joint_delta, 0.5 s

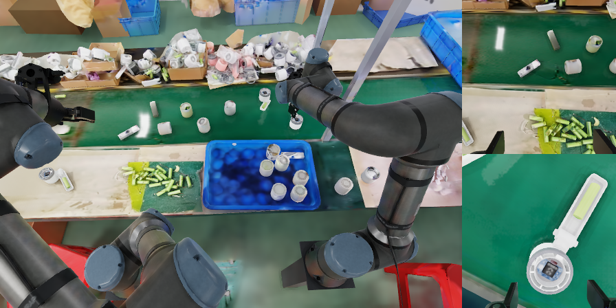R joints -78 -116 -94 -60 90 -19, 637 -356 89, 0 0 -100, 50 -87 0, 71. L joints -44 -52 -110 -86 70 41, 370 413 426, 48 1 -88, 2 -100 0, 87. Camera -98 -22 975, 51 -1 -86, -5 -100 -2

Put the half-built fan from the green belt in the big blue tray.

R501463475564498499501 L500500500500500500501
